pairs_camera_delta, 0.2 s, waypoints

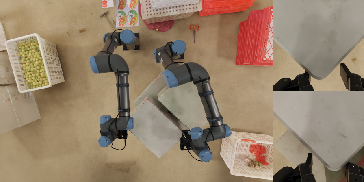R 373 345 1159, -12 -11 99, -3 -99 -12, 47. L -101 277 1204, 34 -14 93, 3 99 14, 50. Camera 1617, -11 13 -99

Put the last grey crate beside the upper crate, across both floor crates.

R: position x=+0 y=+1 z=-2 rotation rx=-0.2 ry=-0.5 rz=+0.0 grip=-35 | L: position x=+11 y=+3 z=-3 rotation rx=-0.4 ry=+0.7 rz=-0.2 grip=-9
